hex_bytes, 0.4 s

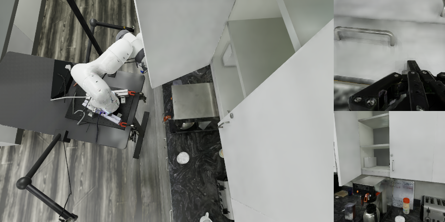R -73 1492 910, 53 85 -6, -9 12 99, 0. Camera 1421, 0 95 31, 100 0 0

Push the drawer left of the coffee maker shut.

8078058028038027F6FFE
